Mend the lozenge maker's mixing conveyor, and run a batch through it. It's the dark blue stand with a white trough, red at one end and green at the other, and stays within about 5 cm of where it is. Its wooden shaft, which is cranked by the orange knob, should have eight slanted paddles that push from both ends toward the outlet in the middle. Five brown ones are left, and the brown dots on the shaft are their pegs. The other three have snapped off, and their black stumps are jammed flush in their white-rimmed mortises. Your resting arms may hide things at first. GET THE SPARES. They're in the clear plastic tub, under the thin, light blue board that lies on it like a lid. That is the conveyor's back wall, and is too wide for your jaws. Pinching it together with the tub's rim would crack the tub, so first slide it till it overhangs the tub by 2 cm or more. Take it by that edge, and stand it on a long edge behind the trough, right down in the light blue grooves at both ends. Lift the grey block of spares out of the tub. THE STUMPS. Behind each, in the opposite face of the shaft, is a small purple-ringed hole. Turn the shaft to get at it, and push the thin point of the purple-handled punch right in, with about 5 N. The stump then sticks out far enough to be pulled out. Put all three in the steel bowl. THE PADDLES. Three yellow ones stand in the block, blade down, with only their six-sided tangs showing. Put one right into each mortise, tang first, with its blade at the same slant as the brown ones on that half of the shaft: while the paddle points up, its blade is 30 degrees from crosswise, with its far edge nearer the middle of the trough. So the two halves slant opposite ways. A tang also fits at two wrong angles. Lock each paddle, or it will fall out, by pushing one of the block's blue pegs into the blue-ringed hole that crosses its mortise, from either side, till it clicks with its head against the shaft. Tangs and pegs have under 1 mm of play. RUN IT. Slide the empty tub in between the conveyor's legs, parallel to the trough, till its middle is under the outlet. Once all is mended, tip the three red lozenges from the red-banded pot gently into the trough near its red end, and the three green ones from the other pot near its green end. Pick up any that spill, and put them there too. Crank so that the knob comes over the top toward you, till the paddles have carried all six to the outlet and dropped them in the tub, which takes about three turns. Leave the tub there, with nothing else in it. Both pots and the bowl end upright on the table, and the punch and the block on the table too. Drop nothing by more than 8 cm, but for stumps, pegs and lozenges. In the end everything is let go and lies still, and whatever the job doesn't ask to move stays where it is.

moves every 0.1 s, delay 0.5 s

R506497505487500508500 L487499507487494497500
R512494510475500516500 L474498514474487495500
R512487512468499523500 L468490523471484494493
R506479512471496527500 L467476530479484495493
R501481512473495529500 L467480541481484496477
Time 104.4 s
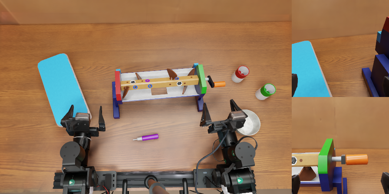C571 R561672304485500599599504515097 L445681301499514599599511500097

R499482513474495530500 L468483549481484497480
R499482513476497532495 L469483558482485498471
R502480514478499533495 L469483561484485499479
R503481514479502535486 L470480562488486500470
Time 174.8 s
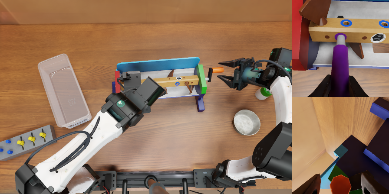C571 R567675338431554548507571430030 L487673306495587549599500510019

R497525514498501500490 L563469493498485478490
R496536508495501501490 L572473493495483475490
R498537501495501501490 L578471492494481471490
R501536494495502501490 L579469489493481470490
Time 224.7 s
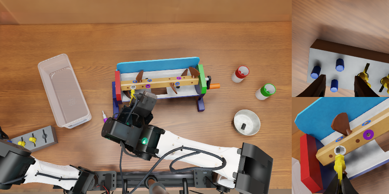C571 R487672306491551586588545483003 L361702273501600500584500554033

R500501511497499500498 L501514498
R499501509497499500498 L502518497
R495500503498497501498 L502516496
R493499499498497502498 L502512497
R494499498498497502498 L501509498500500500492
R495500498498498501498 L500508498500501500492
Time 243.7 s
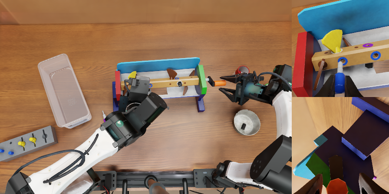C571 R568679325431554548507571430045 L489669312494563577599516495011

R501497501 L497518500496501504490
L498514500497501504490
L499508500
L500503501
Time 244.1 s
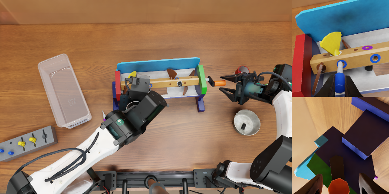C571 R568678325431555548506570429045 L489669313494563577598516494011

L500501501
L501500501
hold
L501500501
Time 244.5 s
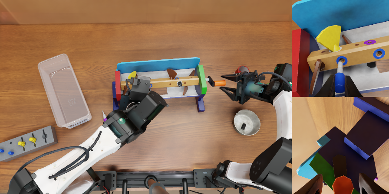C571 R569677326432555549506571430045 L489673313493565575598520493011

hold
L501499501
hold
L501500501
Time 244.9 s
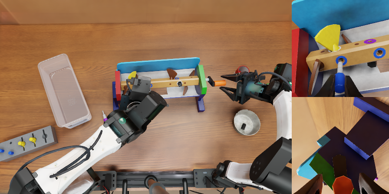C571 R569677326432555549506571430045 L489674313492566575598520492011

L501499501500501499490
L501500500
hold
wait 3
L499502502
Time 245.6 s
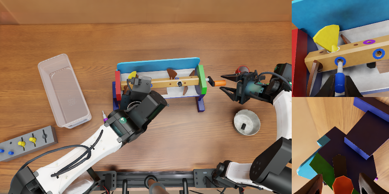C571 R569677326432555549506571430045 L489674313493566575598520492011

L498503504500500501490
L498503504
L499503502
L499503501
L499503501
L499503501
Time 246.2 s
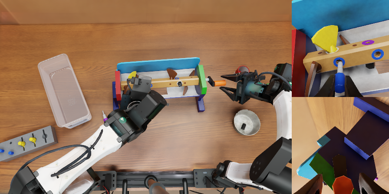C571 R569677326432555549506571430045 L489674314493565575598519492011

L499502501
hold
hold
hold
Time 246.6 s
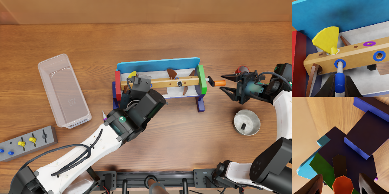C571 R569677326432555549506571430045 L489674314493566575598520491011

L500502502
L500504505499499500490
L499504504
L500503505
L500504505
L500504505
L500504504
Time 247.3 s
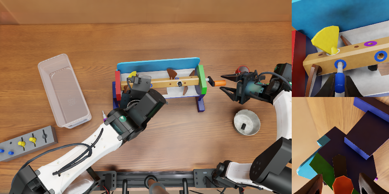C571 R569677326432555549507571430045 L489675315492566575598520492011

L500504505
L500504505
L500505505
L500505505
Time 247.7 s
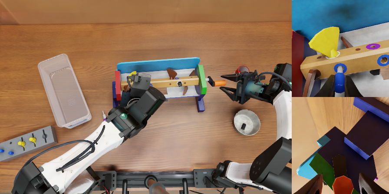C571 R569677326432555549507571430045 L488677317492566575598520493011

L500504505
L500502503
hold
hold
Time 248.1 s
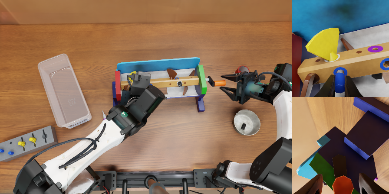C571 R569677326432555549507571430045 L488678318492566574598520493011

hold
L500502501
L500502501
L500501501
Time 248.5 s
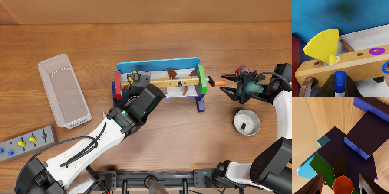C571 R569677326432555549507571430045 L488679319492566575598520492011

hold
R514489492 L500501501499499499516
R527479484501501499500 L500502501499499499516
R522471486509496490500 L500501501500499499512
R508471489516489482500
R488473489521481471500 L507478491503501496500
R477473490524477462500 L512458481505502494500
R472478491524476459500 L507447475506500493500
R475483493522479458500 L503437477508498490500
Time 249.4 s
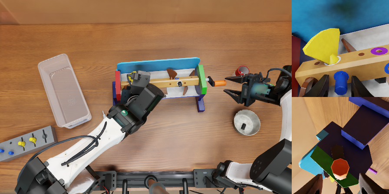C571 R572672321432556547505568427045 L488679319491567574597521493026

R478500491518481459500 L474440486507493490500
R479512490515482460500 L453444493506490491500
R482518491514483459500 L438444496505489491500
R484521492514484458500 L436444495504491492500
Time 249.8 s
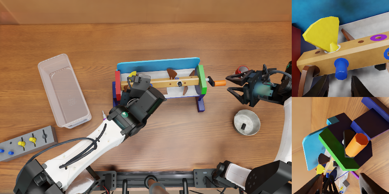C571 R565660317440564548544577453045 L489676313492569572597522489026

R487522496516485457496 L441448492503495494500
R489522497518486457500 L446453490502498495500
R490526499519486457495 L450464488501499496500
R491528500520487456500 L452471486500500497500
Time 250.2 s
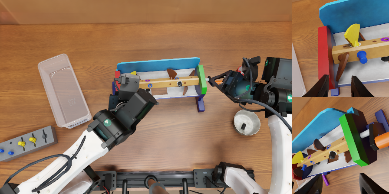C571 R552657314453572551579560487045 L474663309488568572599516501026

R491533502520487455495 L454490482497501497500
R491535503519487454500 L456504479495502497500
R498534509516491460500 L458512478496503497500
R502532516514495466500 L460521477496504497500
